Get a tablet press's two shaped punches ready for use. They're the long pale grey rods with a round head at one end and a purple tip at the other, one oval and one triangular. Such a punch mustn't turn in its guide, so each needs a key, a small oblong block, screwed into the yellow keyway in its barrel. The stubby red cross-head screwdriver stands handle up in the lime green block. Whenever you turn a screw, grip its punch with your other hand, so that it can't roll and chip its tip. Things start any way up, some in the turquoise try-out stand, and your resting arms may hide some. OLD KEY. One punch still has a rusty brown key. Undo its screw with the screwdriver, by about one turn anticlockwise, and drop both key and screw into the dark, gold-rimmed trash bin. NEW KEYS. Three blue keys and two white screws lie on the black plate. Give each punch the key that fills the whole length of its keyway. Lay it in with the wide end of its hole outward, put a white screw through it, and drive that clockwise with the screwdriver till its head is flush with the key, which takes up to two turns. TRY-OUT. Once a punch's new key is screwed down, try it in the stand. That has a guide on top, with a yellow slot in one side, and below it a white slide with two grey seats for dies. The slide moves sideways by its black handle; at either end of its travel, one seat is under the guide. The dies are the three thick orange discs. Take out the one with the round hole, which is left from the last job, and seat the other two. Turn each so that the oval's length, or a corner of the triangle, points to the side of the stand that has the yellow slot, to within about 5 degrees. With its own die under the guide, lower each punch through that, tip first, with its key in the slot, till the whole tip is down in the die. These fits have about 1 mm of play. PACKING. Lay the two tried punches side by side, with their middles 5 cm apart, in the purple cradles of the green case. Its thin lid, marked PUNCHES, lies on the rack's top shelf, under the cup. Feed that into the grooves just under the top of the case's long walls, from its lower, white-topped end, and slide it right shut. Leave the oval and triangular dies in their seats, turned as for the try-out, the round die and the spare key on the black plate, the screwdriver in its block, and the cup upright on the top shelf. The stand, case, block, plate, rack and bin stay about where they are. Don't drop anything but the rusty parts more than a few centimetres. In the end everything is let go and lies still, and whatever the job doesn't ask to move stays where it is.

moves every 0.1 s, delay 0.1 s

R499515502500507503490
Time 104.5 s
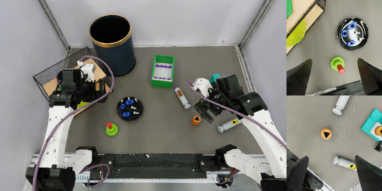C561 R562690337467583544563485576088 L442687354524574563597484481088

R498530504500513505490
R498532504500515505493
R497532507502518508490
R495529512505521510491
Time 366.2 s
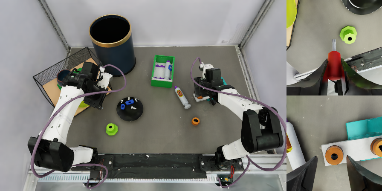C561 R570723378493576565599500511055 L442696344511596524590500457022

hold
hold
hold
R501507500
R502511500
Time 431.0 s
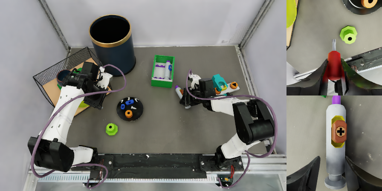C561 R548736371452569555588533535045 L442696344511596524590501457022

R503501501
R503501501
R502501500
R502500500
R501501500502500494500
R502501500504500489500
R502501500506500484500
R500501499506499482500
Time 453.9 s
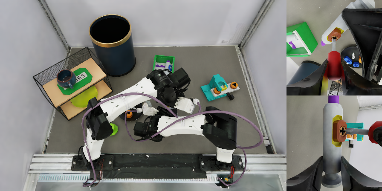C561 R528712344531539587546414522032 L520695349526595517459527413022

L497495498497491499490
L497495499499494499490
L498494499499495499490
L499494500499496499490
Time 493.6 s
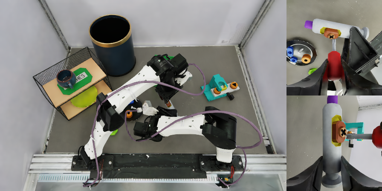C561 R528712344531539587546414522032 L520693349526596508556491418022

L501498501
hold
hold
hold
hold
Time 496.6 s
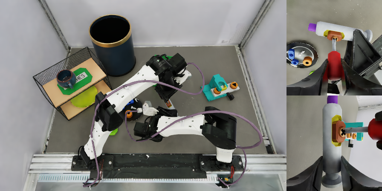C561 R529712344531538587546414521032 L520693352529595510557491418022

L495496491498501502490
L495496490497501503490
L495497490497501503490
L495497490497501503490
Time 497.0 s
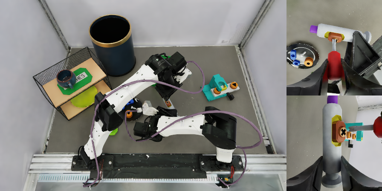C561 R528712344531538587546414521032 L521693352530595511556492418022

L495498490497501503490
L495500491497501503490
L496501494498500502490
L498501496
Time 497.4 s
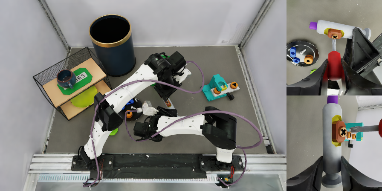C561 R528712344531538587546414521032 L519692351528596509556492418022

L500501498
hold
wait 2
L493493500503499497490
L485485501505498493490
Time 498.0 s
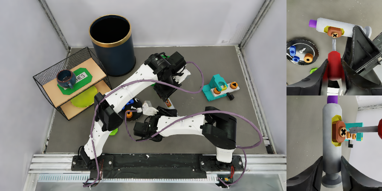C561 R528712344531538587546414521032 L518692350527596509557492418022

L472478502508496489490
L466467506512494484490
L468467511514493482490
L468471512512493484490
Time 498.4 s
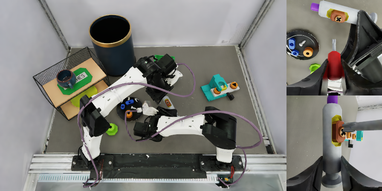C561 R528712344531538587546414521032 L506687347532593515560492420022

L471479509509494487490
L469485506506495490490
L477489504504497492490
L474488501502497493490
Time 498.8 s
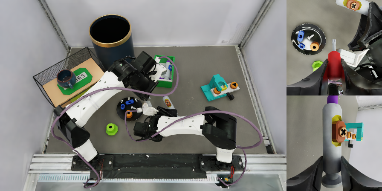C561 R528712344531538587546414521032 L495682348538589524566492425022

L472489498501497494490
L464491495499496496490
L470493495499497497490
L468497490496498499490
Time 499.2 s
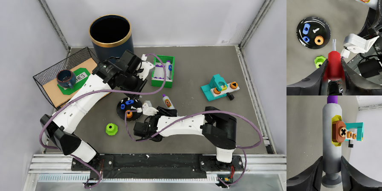C561 R528712344531539587546414522032 L484678348539588528570491430022

L466503486493497501490
L459509483490496504490
L466508485492497503490
L468512482491497505490
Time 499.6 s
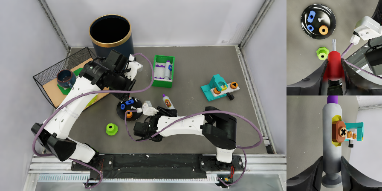C561 R528712344531539587546414522032 L472678345534590526575490435022

L469518481489496506490
L464524479487494508490
L472519484489496506490
L475523484489495508490
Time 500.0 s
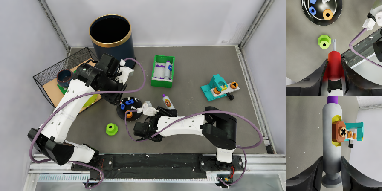C561 R528712344531539587546414522032 L464683340527594519580489441022

L477527484489495509490
L475533484488494511490
L474538484488492513490
L477540485488491513490
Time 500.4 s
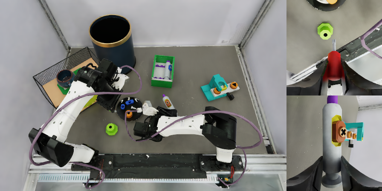C561 R528712344531539587546414522032 L457693335516598508583491446022

L480541486489491513490
L485541490491491512490
L489538495493492511490
L493535497494493509490
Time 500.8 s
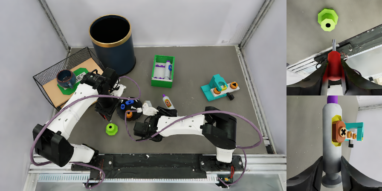C561 R528712344531539587546414522032 L452703330506600499587495451022

L495532499495494508490
L496524500496495506490
L498520500498496504490
L499518501498498503490
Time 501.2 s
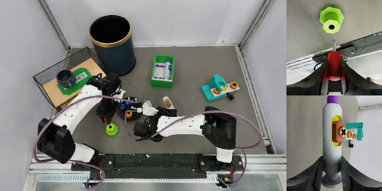C561 R528712344531539587546414522032 L451709330500600495589498455022

L499518499498498503490
L499517499498499503490
L499517499498499502490
L499516499498499502490
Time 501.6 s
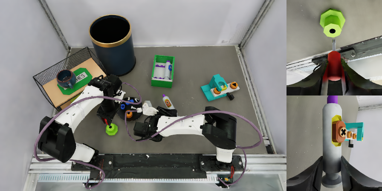C561 R528712344531539587546414522032 L451713330499600496590499456022

L499516498498499502490
L499513498498499502490
L499510498498499502490
L499508499498499502490
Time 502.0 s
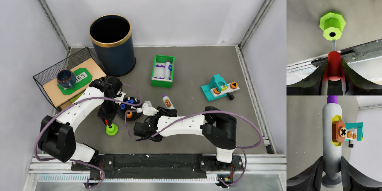C561 R528712344531539587546414522032 L451715330499600496590499456022

L499507498497499502490
L498507497497499502490
L498507497497499502490
L498505497498500502490
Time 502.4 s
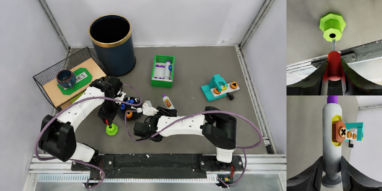C561 R528712344531539587546414522032 L451716330499600495590499457022

L499503498
hold
hold
hold
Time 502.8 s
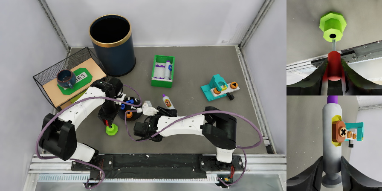C561 R528712344531539587546414522032 L451717330498600494590500457022

hold
L499501502
L499502504
L499502504
L499501503
L498500503
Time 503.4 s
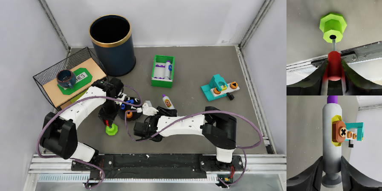C561 R528712344531539587546414522032 L451718330497600493590500457022

L498499502
L498499502
L498499501
L499499501
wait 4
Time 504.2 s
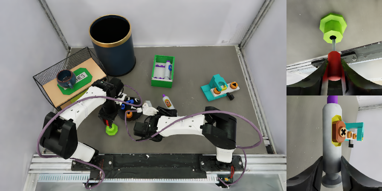C561 R528712344531539587546414522032 L451718330497600493590500456022

hold
L498499499
L496499497
L496499497
L497499497
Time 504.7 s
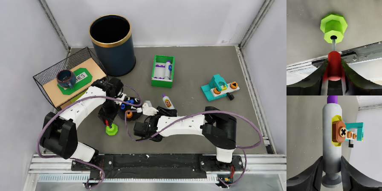C561 R528712344531539587546414522032 L450718330497600493590500456022

L499498498
L499499498
L499499498
L499499498
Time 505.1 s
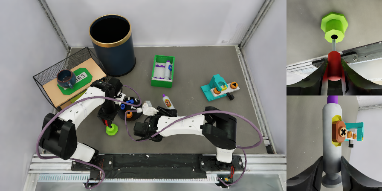C561 R528712344531539587546414522032 L450717330497600494590500456022

hold
hold
hold
hold
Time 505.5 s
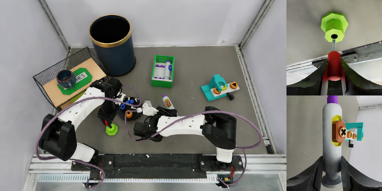C561 R528712344531539587546414522032 L450718330497600494590500456022

L500502499
L501505499
L501507499
L501508500
L502506502
L502505503
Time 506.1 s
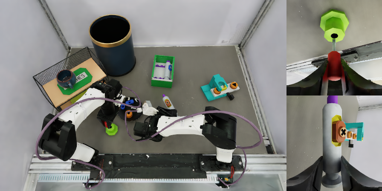C561 R528712344531539587546414522032 L449719329497600493590500456022

L502505503
L502505503
L503505503
L503505503
L502505503
L502504503
L502504503
L502504503
L502504503
L502504503
L502504503
L502500503
L502496503
L503494505
L504492508
L504492508
L504492508
L504492507
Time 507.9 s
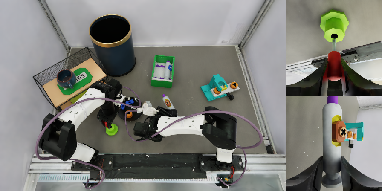C561 R528712344531539587546414522032 L449719329497600493590500456022

L503492506
L502493505
L501496501
L500498498
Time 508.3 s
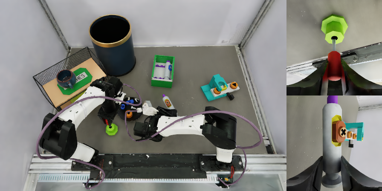C561 R528712344531539587546414522032 L451717332498600496590500456022

L499499497
L499499497
L499499498
hold
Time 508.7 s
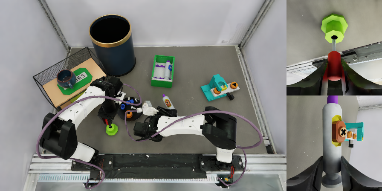C561 R528712344531539587546414522032 L450717331498600494590500456022

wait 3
L499501498
L498502495
L498503494
L498503494
L498503494
L497503494
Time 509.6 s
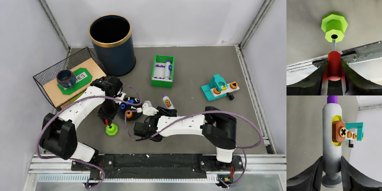C561 R528712344531539587546414522032 L450716331498600495590500456022

L497503494
L498503496
L499502498
hold
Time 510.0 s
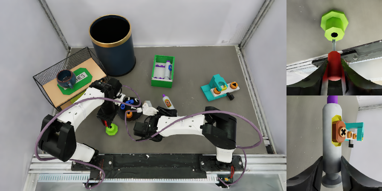C561 R528712344531539587546414522032 L450717329497600494590500456022

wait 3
L502500504
L504501506
L504501506
L504501506
L503500506
L503500506
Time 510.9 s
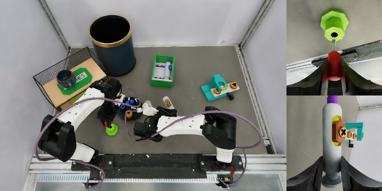C561 R528712344531539587546414522032 L450717329497600493590500457022

L503500506
L502498506
L502498505
L501498502
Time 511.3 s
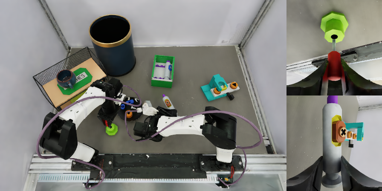C561 R528712344531539587546414522032 L450718330497600494590500457022

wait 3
L499502498
L499504497
L499507497
L499509497
L498509496
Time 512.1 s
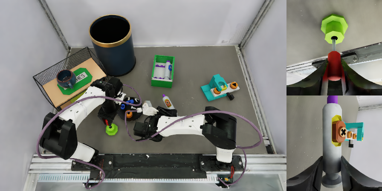C561 R528712344531539587546414522032 L451718331498600495590500457022

L498508494
L497507494
L497506493
L497506493
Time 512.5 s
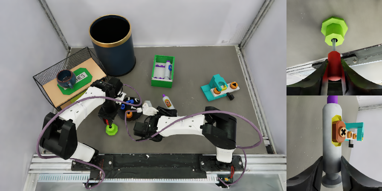C561 R528712344531539587546414522032 L451718332498600496590500457022

L497506493497500501490
L497505494
L499503496
L499502498
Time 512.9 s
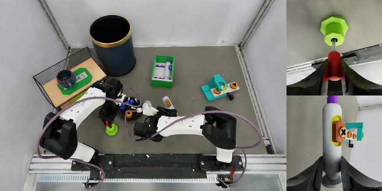C561 R528712344531539587546414522032 L450720331498600494590500457022

L500501498
L499500498
L500500498
hold
L500506499
L500511500
L500514501
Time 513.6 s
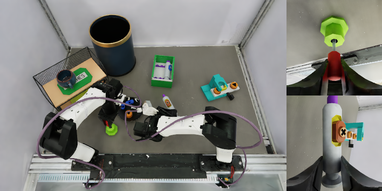C561 R528712344531539587546414522032 L450721330498600494590500457022

L501511502
L501508503
L502508504
L501509503
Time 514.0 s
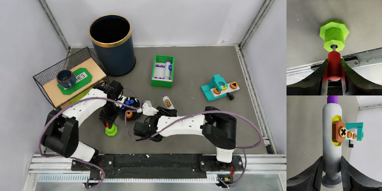C561 R528712344531539587546414522032 L450724330497600493590500457022

L501510503
L501510504
L502507504
L502505504
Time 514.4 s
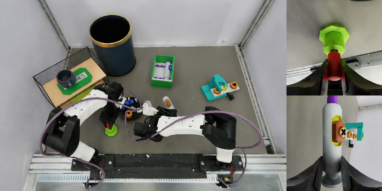C561 R528712344531539587546414522032 L450727330497600492590500457022

L502502504
L502501504
L501501503
L501501503
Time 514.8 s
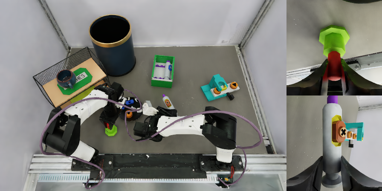C561 R528712344531539587546414522032 L450727330497600492590500457022

L501500503
L501500502
L501500502
L501500502
L501500502
L501500502
L501500502
L501500502
hold
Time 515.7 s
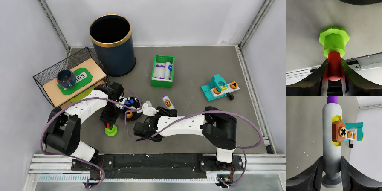C561 R528712344531539587546414522032 L450727330497600493590500457022

L500500501501500500518
L500499501501500500518
L500499501501500500518
hold
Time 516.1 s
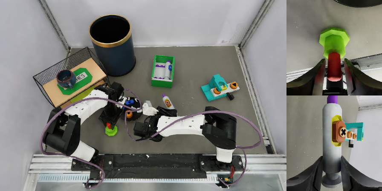C561 R528712344531539587546414522032 L451728331498600494590500457039

L499499498
L499499498
L499499498
L499499498
L499499498
L499499498
hold
R505500493494495503490 L500484499
R511500487488491507490 L500469499
R511500487488492507490 L500469500
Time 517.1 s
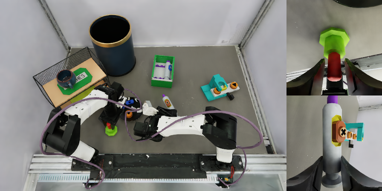C561 R530712343529541586547415525032 L450726330497600493590500457039

R509500484487488509490 L510463506501505496500
R504504484486485510490 L517464505499510493500
R505511484487486506490 L516470504498510494500
R503508483487482508490 L524476505497516490500
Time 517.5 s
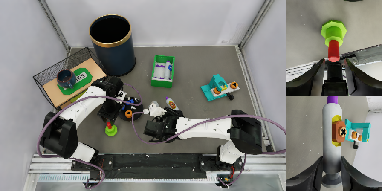C561 R536710339517552584551423538032 L453715334501600498588498453039

R499506482488479510490 L529483504496520488500
R503509479489474510490 L535485506496525486500
R503506478490471511490 L540485509497527484500
R497504479493470512490 L541485509498527483500
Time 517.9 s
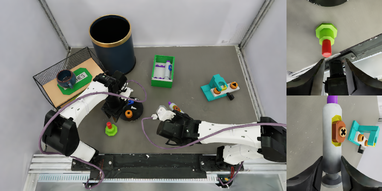C561 R541710335497559580550431552032 L460710336509599495578490439039

R494504480495468512490 L541486508499527482500
R489505485497475509490 L541487506499528482500
R485506489497482505490 L542487505500528481500
R481505494498489503490 L543487505500529481500
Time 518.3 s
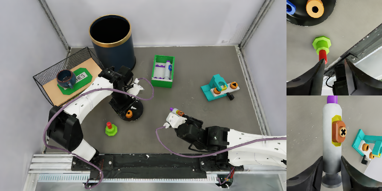C561 R545709331475559577544436563032 L471706339523597491557479421039

R480507495497492502490 L543488505500529481500
R482505495498493503490 L544488504501529481500
R483504495498494504490 L545488502501528481500
R485501497499495505490 L546488500502528481500
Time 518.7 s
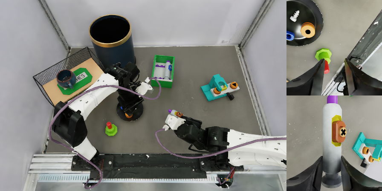C561 R542710330473561574540437567032 L482704340533593486534474409039

R490501498499497504490 L547488499502528480500
R494501500 L548489499503528480500
R497500500 L550490498503528479500
L553490498504528479500
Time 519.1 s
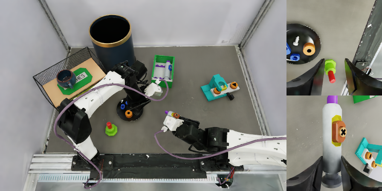C561 R540711329469561573540439568032 L491702340540590480511474404039

L556489497505528478500
L559489497506528478500
L561488496506528478500
L562489494505527478500
